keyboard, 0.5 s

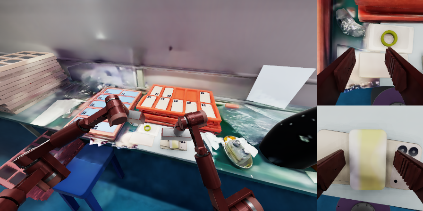R 96 600 380, 2 94 34, 100 0 -6, 67. L -150 515 448, 9 90 42, 98 0 -20, 39. Base. Camera 646, 0 64 77, 100 0 0

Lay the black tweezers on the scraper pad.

R> a3 r24
